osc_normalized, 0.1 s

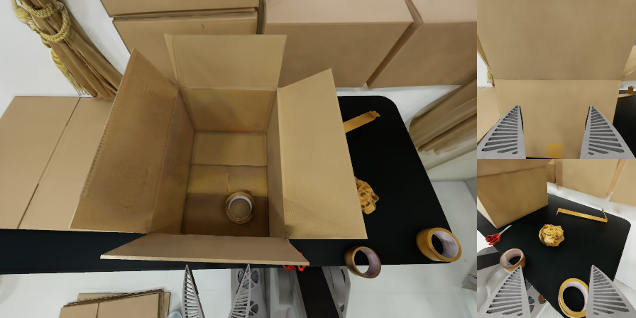R 298 -334 187, 57 48 -67, 65 -76 1, 119. L 275 284 202, 99 1 -15, 1 -100 0, 120. Camera 321 238 698, 40 0 -91, 0 -100 0

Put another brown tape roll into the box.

[-0.016, -0.059, -0.067, -0.014, 0.020, -0.032, -1.00, 0.000, 0.000, 0.000, 0.000, 0.000, 0.000, -0.99]
